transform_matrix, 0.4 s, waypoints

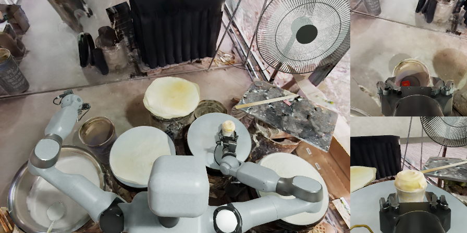R 553 -323 858, 92 -13 -36, -14 -99 0, 70. L 641 606 895, 45 28 -85, 53 -85 0, 87. Camera -127 -36 2014, 55 3 -83, 4 -100 -1
right matrix: 0.359 -0.138 0.923 0.553 -0.051 -0.990 -0.129 -0.323 0.932 -0.001 -0.363 0.858; gripper: 0.070
left matrix: 0.721 0.529 0.448 0.641 0.448 -0.849 0.281 0.606 0.529 -0.002 -0.849 0.895; gripper: 0.087

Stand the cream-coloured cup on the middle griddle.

right matrix: 0.354 -0.139 0.925 0.554 -0.052 -0.990 -0.129 -0.323 0.934 -0.002 -0.358 0.856; gripper: 0.029
left matrix: 0.720 0.529 0.449 0.641 0.448 -0.849 0.282 0.605 0.530 -0.002 -0.848 0.895
